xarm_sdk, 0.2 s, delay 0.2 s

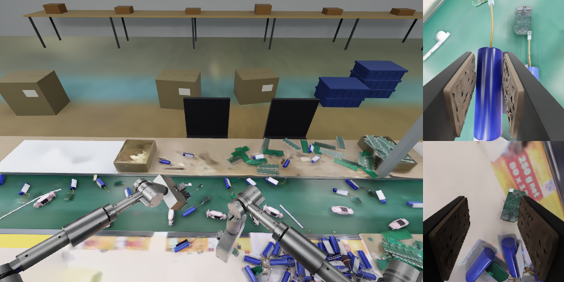R 397 -73 60, 1 0 -100, 86 -51 0, 37. L 626 119 82, 42 -40 -81, -80 -59 -12, 20. Base. Camera 83 0 890, 75 -1 -66, -1 -100 0
right.set_servo_cartesian([397.1, -72.9, 59.6, 179.8, -0.4, 59.2])
right.set_gripper_position(405)
left.set_servo_cartesian([626.5, 118.8, 82.4, -171.5, -34.6, -58.4])
left.set_gripper_position(216)
base.move(0.0, 0.0, 0.0)

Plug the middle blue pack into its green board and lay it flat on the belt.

right.set_servo_cartesian([401.5, -79.4, 54.8, 179.8, -0.5, 55.2])
right.set_gripper_position(407)
left.set_servo_cartesian([642.7, 122.7, 70.5, -167.5, -34.0, -57.8])
left.set_gripper_position(0)
